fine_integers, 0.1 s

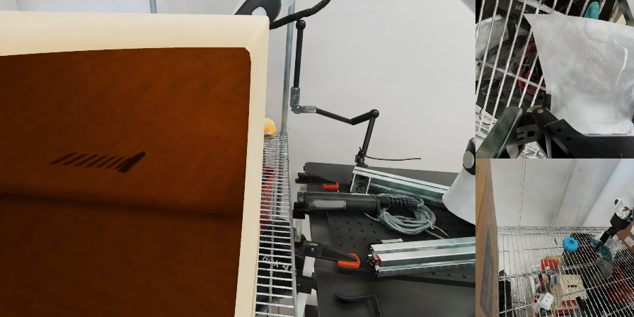R 707 -90 92, 2 -16 -99, -42 89 -16, 74. Camera 402 604 482, 16 -88 -45, -98 -17 0
70666,-8978,9154,6786,-30416,2563,7414

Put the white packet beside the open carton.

72646,-13515,9970,6641,-30442,2562,3463
